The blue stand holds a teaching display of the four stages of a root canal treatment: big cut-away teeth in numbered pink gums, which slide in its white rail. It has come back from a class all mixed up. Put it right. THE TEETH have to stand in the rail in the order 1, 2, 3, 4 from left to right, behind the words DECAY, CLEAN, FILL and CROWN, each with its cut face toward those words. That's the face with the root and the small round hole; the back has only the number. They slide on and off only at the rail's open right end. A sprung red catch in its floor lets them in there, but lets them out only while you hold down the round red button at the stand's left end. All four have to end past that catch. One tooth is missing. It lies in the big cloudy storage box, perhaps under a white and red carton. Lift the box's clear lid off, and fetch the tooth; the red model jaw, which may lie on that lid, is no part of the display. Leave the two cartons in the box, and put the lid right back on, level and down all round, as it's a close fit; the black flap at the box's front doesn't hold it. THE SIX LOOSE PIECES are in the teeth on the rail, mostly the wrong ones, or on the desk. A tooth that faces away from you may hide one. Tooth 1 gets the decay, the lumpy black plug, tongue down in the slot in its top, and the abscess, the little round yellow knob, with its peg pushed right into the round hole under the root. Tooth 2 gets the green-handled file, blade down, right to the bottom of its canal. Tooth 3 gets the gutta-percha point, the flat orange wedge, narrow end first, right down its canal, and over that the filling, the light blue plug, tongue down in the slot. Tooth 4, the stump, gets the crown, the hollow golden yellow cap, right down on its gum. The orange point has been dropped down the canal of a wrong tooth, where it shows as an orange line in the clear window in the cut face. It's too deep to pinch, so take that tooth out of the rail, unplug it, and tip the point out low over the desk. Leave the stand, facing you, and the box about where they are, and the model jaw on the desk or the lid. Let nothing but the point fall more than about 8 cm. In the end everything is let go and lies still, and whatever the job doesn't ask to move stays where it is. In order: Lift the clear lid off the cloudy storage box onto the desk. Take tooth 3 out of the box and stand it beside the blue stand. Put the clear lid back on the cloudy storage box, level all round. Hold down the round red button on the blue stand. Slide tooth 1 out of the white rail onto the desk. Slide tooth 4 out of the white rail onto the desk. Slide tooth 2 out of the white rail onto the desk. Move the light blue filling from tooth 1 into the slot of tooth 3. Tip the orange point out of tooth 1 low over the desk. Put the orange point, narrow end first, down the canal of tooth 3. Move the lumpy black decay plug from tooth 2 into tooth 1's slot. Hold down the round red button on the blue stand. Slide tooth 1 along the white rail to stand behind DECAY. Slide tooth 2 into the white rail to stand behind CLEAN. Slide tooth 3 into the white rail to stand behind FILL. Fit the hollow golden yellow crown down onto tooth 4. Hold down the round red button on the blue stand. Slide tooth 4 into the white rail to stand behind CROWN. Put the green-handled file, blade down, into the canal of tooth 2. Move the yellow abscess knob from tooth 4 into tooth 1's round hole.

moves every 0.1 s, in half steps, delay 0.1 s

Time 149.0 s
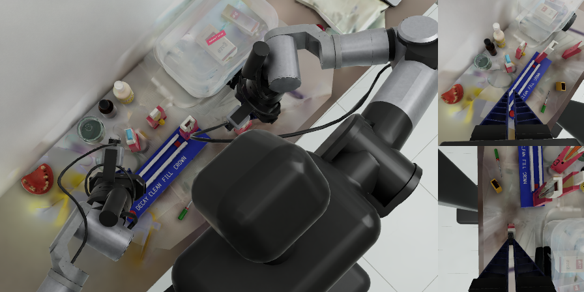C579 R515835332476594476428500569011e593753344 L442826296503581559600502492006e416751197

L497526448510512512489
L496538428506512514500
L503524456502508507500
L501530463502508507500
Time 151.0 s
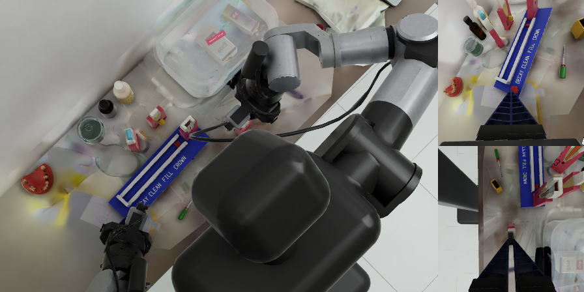C579 R515835332476594475427500569011e593752345 L442849273497574567591530471000e427757176

hold
hold
hold
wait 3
R500480500
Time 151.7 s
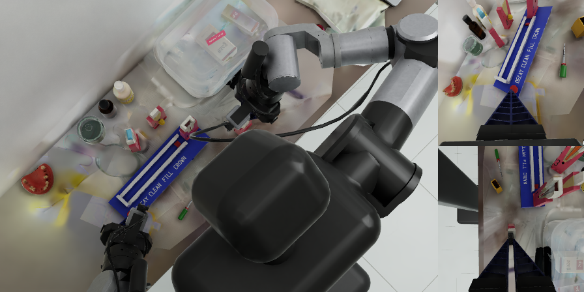C579 R515835332476594475427500569011e593752345 L442849273496574567591530471000e428757176

R500458500
R466458501
R439474498
R450486498
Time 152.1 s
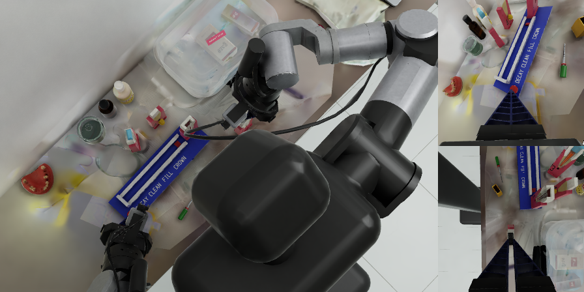C579 R510829330477594474428501569011e589752347 L442849273496574567591530471000e428757176

R450490500
R438490499501498501490
R438488497
R439490498
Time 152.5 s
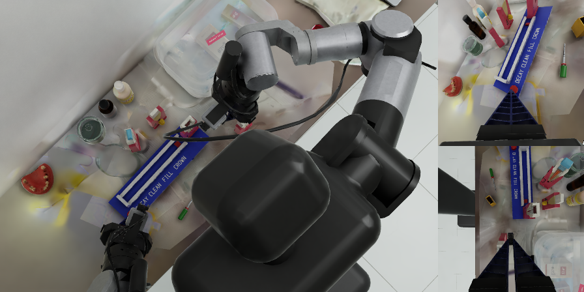C579 R497828329477594474427500568011e576758349 L442849273496574567591530471000e428757176

R438490497500498500490
R442490498
R466494501
R472494501
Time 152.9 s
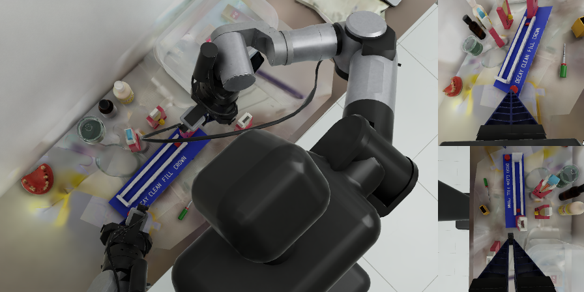C579 R488827328477594474426501568011e567761350 L442849273496574567591530471000e428757176

R472494501
R470492500501498501490
R476494502
R479496502
